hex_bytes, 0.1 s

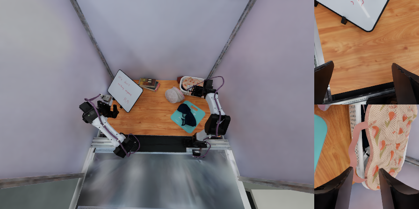R 359 752 591, -24 71 66, 22 -62 75, 40. L -346 687 363, 20 62 76, 96 1 -27, 84. Camera 967, -1 86 52, 100 1 0

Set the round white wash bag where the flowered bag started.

8A87D58217E083A8D285B800800800800800800000
